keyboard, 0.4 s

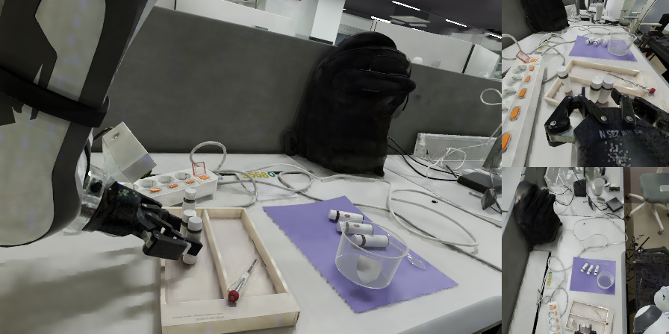R -49 306 441, 74 49 46, 53 0 -85, 64. Camera 350, 6 36 93, 98 -18 0

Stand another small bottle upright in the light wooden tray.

> x1
